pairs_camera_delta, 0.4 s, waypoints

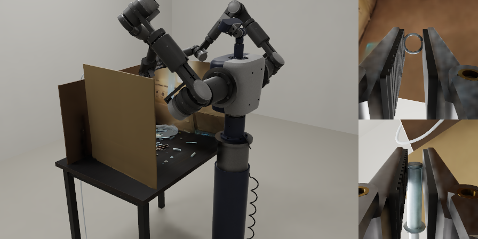R -202 -299 1964, -90 34 -27, 38 92 -11, 10. L -189 -227 1900, -24 37 90, -85 38 -38, 12. Camera 870, 0 -94 -34

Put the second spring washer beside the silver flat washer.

R: position x=-1 y=+1 z=+6 rotation rx=+0.1 ry=+0.7 rz=-0.2 grip=-10 | L: position x=+36 y=+266 z=+38 rotation rx=-23.4 ry=+4.2 rz=-3.6 grip=-3
